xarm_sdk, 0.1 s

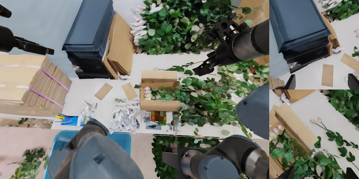R 394 -250 378, 41 15 -90, 70 -69 20, 88. L 412 387 429, 52 -29 -81, -41 -91 6, 88. Camera 69 2 761, 46 4 -89, 5 -100 -3
right.set_servo_cartesian([394.5, -250.5, 378.2, 167.5, -22.5, 50.1])
right.set_gripper_position(850)
left.set_servo_cartesian([411.9, 387.2, 428.8, 175.6, -36.0, -21.7])
left.set_gripper_position(850)

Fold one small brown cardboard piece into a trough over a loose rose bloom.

right.set_servo_cartesian([411.9, -139.6, 330.7, 164.0, -13.8, 82.3])
left.set_servo_cartesian([451.0, 407.8, 426.5, 172.6, -44.9, -40.3])
